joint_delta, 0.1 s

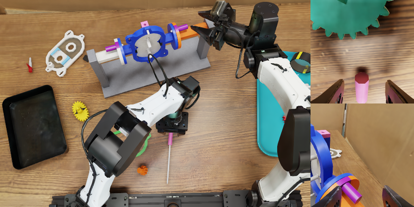R joints 4 107 76 14 -53 -26, 497 -76 274, 51 84 -17, 85 -47 22, 44. L joints -42 121 80 -61 9 -36, 230 2 23, -25 1 -97, -11 -99 2, 44. Camera 30 42 908, 33 2 -94, -2 -100 -2

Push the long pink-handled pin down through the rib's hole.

R500500500500500500499 L492502484506494491501
